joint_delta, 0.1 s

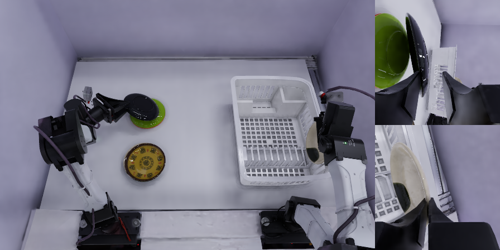R joints -10 50 51 -45 23 -16, 221 -416 218, 59 -49 -64, -22 -86 46, 5. L joints 19 114 44 51 59 -70, 423 283 111, 74 -65 -17, 9 -17 98, 30. Camera -161 48 968, 50 -1 -87, -1 -100 0

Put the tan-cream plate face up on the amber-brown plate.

R494543647367436510495 L508509503421502581500
